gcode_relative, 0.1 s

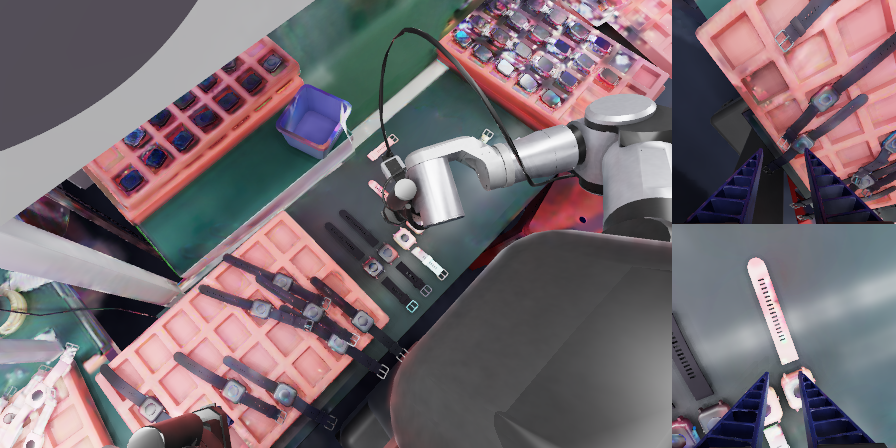R 291 -303 40, 21 -18 -96, -31 -94 10, 32. L 207 249 167, 0 0 -100, 87 -49 -1, 44. Camera 176 39 862, 24 -23 -94, -70 -71 0

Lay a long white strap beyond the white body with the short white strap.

T1 G91 G1 X15.1 Y-30.6 Z4.2 A-0.4 B-0.9 C-5.6 S32.8
T2 G91 G1 X0.0 Y0.0 Z0.0 A0.0 B0.0 C0.0 S43.6
